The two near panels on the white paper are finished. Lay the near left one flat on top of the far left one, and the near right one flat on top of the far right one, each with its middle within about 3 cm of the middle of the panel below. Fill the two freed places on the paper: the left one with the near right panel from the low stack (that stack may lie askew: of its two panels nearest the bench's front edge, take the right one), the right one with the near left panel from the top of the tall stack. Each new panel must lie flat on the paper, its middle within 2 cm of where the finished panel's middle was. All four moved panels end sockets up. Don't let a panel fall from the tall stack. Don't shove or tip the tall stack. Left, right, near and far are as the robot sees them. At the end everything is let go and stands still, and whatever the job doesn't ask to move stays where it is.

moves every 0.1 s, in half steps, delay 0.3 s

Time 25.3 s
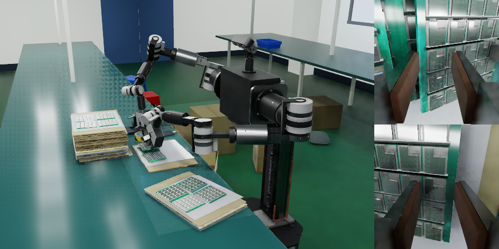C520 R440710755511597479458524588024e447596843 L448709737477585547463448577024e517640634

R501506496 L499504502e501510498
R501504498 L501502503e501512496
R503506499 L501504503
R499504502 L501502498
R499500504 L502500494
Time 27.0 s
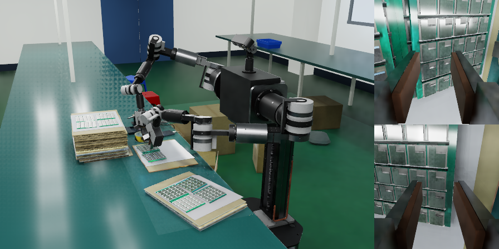C520 R440706753511597478458525587022e448594842 L450705734477585547462447576023e516633629

R549438429496492499500 L552438427496496499500
R549440429496494499500 L552438427494496498500
R549440429496494499500 L552438427494494498500
R549440429496494499500 L552438427496494499500
R550440427496494499500 L554438428496494499500
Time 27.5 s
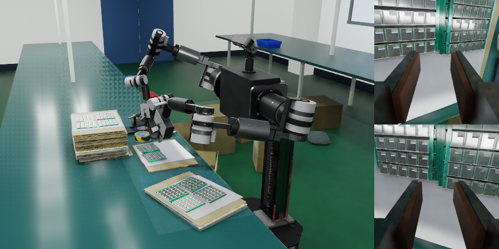C520 R452690737514596476454528584022e450586833 L463689718477587543458451576023e517617609

R552440427496494499500 L553440430496494499500
R551438429496494499500 L553440430496494499500
R549438429496492499500 L553438430496494499500
R550440427496492499500 L553438430496494499500
R551442429497494497500 L553438430496494499500
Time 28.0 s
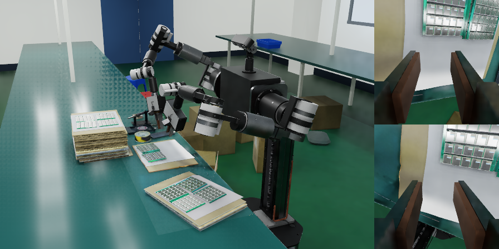C520 R467672716517595473449532580022e454579817 L479672697476590538452455575023e525600589

R551440429497494497500 L554438428496494499500
R550440427496494499500 L553438430497494497500
R530466458 L530464460
R509492488 L503490491
L500500500
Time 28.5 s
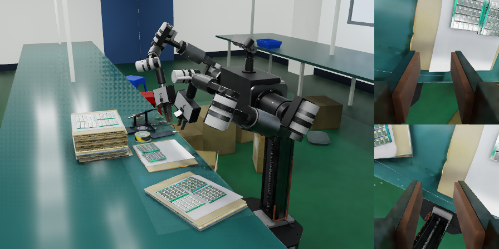C520 R480656697521593471445536576022e460575804 L494656678477591533447460574023e535590575

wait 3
L499514485498498499500e502510490
L501550445497494497500e504550459
L506596400496492494500e513600422
L520634369495488492500e530638398
L540658355493484491500e554658392
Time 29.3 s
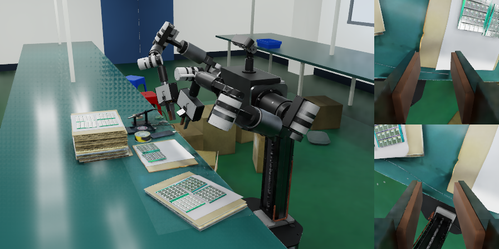C520 R481655695521593471445536575022e461574800 L495659671477592531445461574023e541596566

L558664357493484491500e575658399
L566648375491486490500e585638418
L565616402490488492500e576606442
L546570442495492496500e553562466
L518528479e524524487
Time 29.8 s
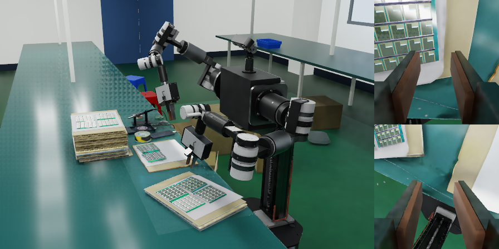C520 R481655695521593471445536575022e461574800 L504694638479595522434470569023e550625545

L503506497
hold
hold
hold
R497508490e498510489
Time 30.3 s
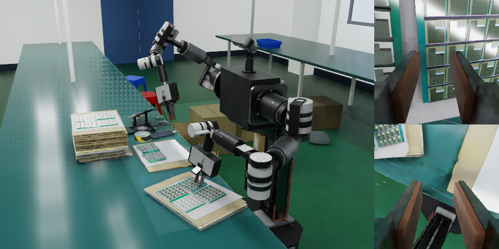C520 R481655695521593471445536575022e461575799 L511707627481597518430474567023e560639538

R488536457499494497500e489538460
R482572419495490496500e483576424
R485606395493488495500e485608401
R495632385494486494500e496632388
R511646387495484492500e511646387
R526648399495486492500e525644396
R536634417496488492500e535626415
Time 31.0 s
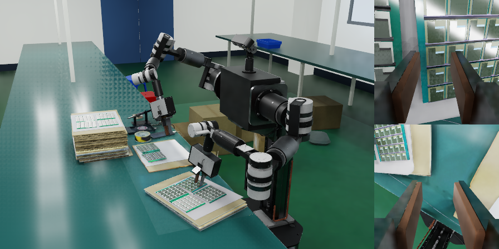C520 R477672677525592469440540569022e459592784 L511707628481597518430474567023e560639538

R536606441498492495500e538598435
R527564465497496497500e526558465
R513524488e509522486
R503504499
hold
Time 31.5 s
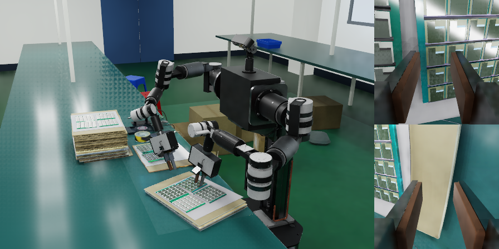C520 R483704655534589468436546561022e465622762 L511707628481597518430474567023e560639538

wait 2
R500502500 L501502498
R500504500
R500506500 L500504500
R500506500 L500506500
R501506498 L501506498
R501506498 L501504498e501522503
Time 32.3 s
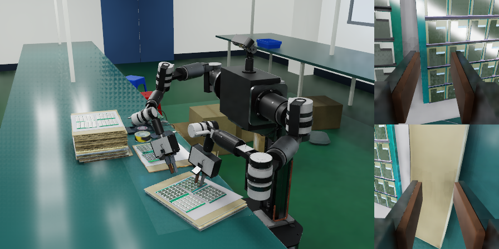C520 R484707654534588468436547561022e466625760 L511707627481597518430474567023e561639538

R500506500e499518502 L503504499e501526503
R500504500e497520501 L502506501
R501502498 L500506500
R500504500 L500504500
R500506500 L500504500
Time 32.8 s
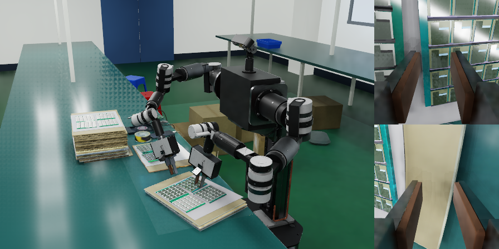C520 R484708654534589468435546560022e466627760 L511708627481597518430474567023e561642538

R500506500 L500506500e501518503
R500506500 L501506498e501522503
L502504501
Re499516502 L500502500
R500502500e499518502 L500502500
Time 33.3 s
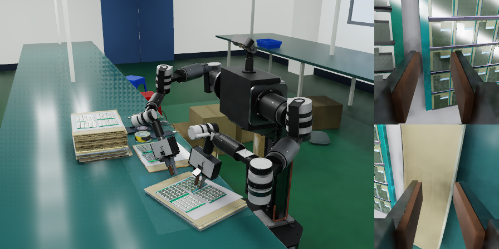C520 R484709654534588468436547561022e466629761 L511710627481597518430474567023e561645538

L500504500
R500502500 Le501518503
R500502500 Le501520504
R500504500 L500504500
hold
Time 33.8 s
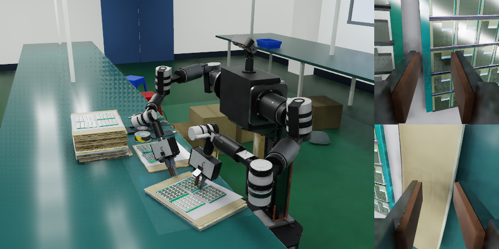C520 R484710654534588468436547561022e466631761 L511710627481597518430474567023e561646538

hold
R500502500e499518502 L500502500
R500504500e499520502 Le501518504
L500502500e501520504
L501504503
